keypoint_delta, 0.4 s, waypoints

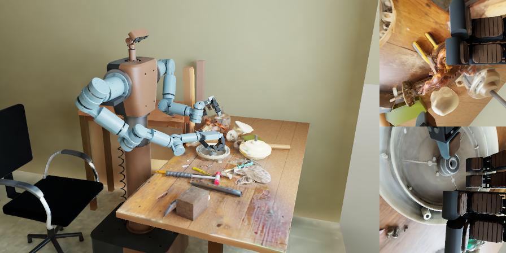R 143 811 1838, 5 100 -1, -100 5 3, 28, tips -72 -77 104, -75 -113 112, -53 -127 111, -14 -82 62, 5 -92 53. L 162 703 2168, 53 83 -19, -20 34 92, 147, tips -81 47 121, -118 210 87, -92 222 82, -12 82 61, 8 92 53. Camera 848, 0 34 94, 100 0 0

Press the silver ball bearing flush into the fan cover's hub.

R499512498484500500522498499t501495494i507516490m507517491r500500500l500500500 L500500500499502504501499496t500500500i500500500r500500500
